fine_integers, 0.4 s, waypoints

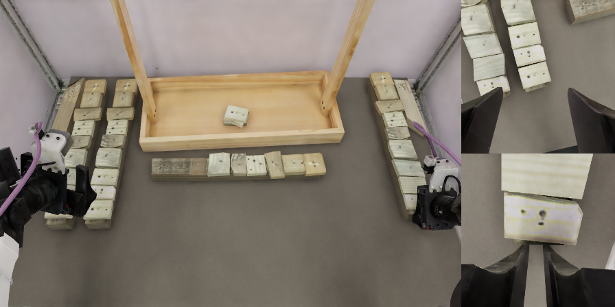R 293 -454 37, 50 6 -87, 10 -100 -2, 17. L 289 343 196, 70 -18 -69, -24 -97 1, 80. Camera -20 6 875, 51 1 -86, 1 -100 -1
29268,-45378,3672,-29906,-1370,-8023,1689,28870,34323,19605,27763,-3372,11932,7964

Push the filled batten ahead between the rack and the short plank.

30014,-45980,3631,-30061,-1185,-8364,1589,28868,34319,19597,27763,-3370,11925,8011
